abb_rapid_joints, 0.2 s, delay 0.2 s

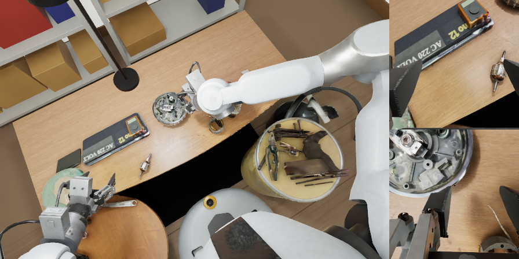R joints 27 48 -80 105 138 -18 58, 516 -125 275, 38 3 -92, 9 -100 1, 49. L joints 106 -13 -63 -132 -67 41 1, 414 262 382, 62 -33 -71, -55 -83 -8, 81. Camera 215 27 1049, 25 -13 -96, -50 -87 -1
T_ROB_R: MoveAbsJ [27.3,48.3,-80.2,105.2,138.2,-18.0,57.6], vmax, fine, tool0;
T_ROB_R: g_MoveTo 49.4;
T_ROB_L: MoveAbsJ [106.5,-13.4,-63.3,-132.4,-67.2,41.1,0.7], vmax, fine, tool0;
T_ROB_L: g_MoveTo 80.9;

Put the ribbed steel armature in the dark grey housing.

T_ROB_R: MoveAbsJ [23.7,37.0,-81.7,119.6,128.8,-13.7,58.6], vmax, fine, tool0;
T_ROB_R: g_MoveTo 69.1;
T_ROB_L: MoveAbsJ [112.4,28.7,-60.0,-122.8,-93.3,36.5,-6.9], vmax, fine, tool0;
T_ROB_L: g_MoveTo 63.8;
